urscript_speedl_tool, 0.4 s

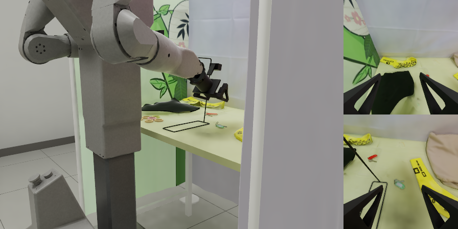R 177 213 1244, 55 63 55, 71 -1 -70, 89. L -19 65 1618, 75 39 54, 60 -4 -80, 89. Camera 338, 0 22 98, 100 1 0

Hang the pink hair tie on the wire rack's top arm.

speedl(in_tool([-0.007, 0.000, 0.000, 0.00, -0.01, 0.00]), a=5) # right
rq_move(4) # right
speedl(in_tool([0.000, 0.000, 0.000, 0.00, 0.00, 0.00]), a=5) # left
rq_move(2) # left
